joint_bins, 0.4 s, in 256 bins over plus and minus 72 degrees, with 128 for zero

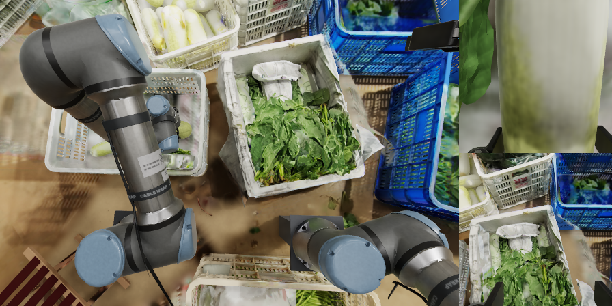R joints -72 -54 -112 -77 83 15, 382 -324 792, 47 2 -88, 2 -100 -1, 87. L joints -75 -157 -125 11 90 -79, 430 247 59, 0 0 -100, 100 7 0, 87. Camera 150 -14 1129, 16 2 -99, 2 -100 -1

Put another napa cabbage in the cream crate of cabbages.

128 128 128 128 128 128 255 130 128 128 128 128 130 255
